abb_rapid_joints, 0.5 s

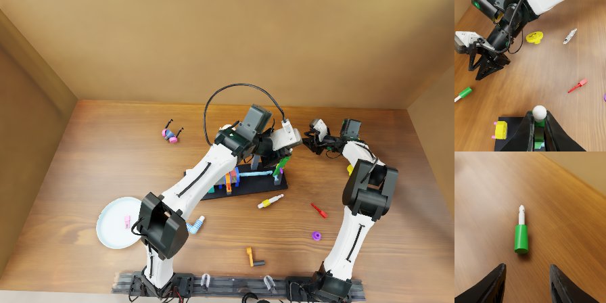R joints -16 139 100 -19 -51 -55, 559 -275 51, 54 66 -53, 79 -62 3, 37. L joints -35 113 107 -39 35 32, 367 -136 259, 13 -81 -58, -99 -16 0, 9. Camera 12 40 895, 49 1 -87, 3 -100 0
T_ROB_R: MoveAbsJ [-16.3,138.6,100.2,-19.0,-50.8,-54.6], vmax, fine, tool0;
T_ROB_R: g_MoveTo 37.2;
T_ROB_L: MoveAbsJ [-34.5,113.2,106.6,-38.9,34.7,31.6], vmax, fine, tool0;
T_ROB_L: g_MoveTo 9.5;

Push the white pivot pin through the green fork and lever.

T_ROB_R: MoveAbsJ [-16.4,140.1,100.8,-19.3,-53.4,-54.4], vmax, fine, tool0;
T_ROB_R: g_MoveTo 38.4;
T_ROB_L: g_MoveTo 0.0;
